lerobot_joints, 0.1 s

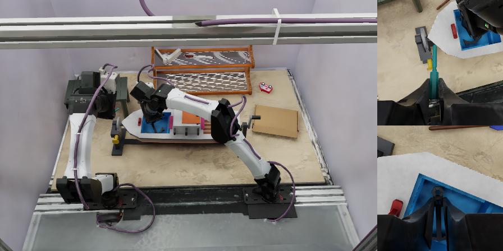R joints 60 137 134 -57 22 33, 316 155 121, 55 22 -81, 36 -93 -1, 15. L joints -2 51 79 -72 9 8, 196 278 295, 69 -18 -70, -26 -97 0, 11. Camera -638 29 1172, 66 -2 -75, -4 -100 0
{"right_j1.pos": 60.3, "right_j2.pos": 136.9, "right_j3.pos": 133.8, "right_j4.pos": -56.8, "right_j5.pos": 22.1, "right_j6.pos": 33.4, "right_grip.pos": 17, "left_j1.pos": -2.0, "left_j2.pos": 51.4, "left_j3.pos": 79.0, "left_j4.pos": -72.2, "left_j5.pos": 9.3, "left_j6.pos": 8.2, "left_grip.pos": 13}

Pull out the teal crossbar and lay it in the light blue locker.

{"right_j1.pos": 60.3, "right_j2.pos": 136.3, "right_j3.pos": 132.1, "right_j4.pos": -56.2, "right_j5.pos": 22.2, "right_j6.pos": 33.7, "right_grip.pos": 0, "left_j1.pos": -2.0, "left_j2.pos": 51.4, "left_j3.pos": 79.0, "left_j4.pos": -72.2, "left_j5.pos": 9.3, "left_j6.pos": 8.2, "left_grip.pos": 0}
